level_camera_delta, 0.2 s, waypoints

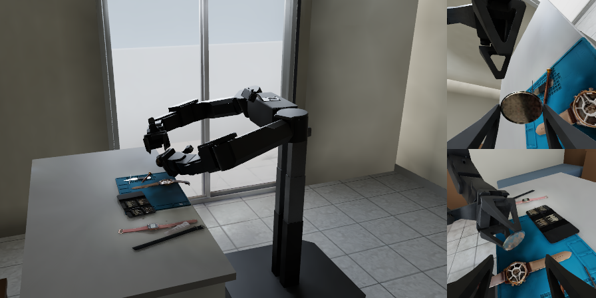R -284 664 1812, 15 24 -96, -98 19 -11, 62. L -255 691 1744, -63 23 74, 45 89 10, 48. Base. Camera 805, 0 34 94, 100 0 0

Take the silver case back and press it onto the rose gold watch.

R504499485493495504501 L504500490500511511495
